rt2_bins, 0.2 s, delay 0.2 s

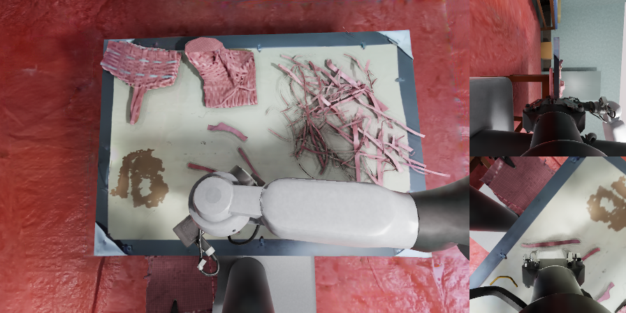R 259 62 11, -6 7 -100, 76 66 0, 68. L 0 192 -24, 99 1 -12, 12 0 99, 4. Camera 300 1 698, 12 4 -99, 0 -100 -5

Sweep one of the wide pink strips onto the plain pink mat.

0 114 142 128 128 128 137 59 128 128 128 128 128 128 255
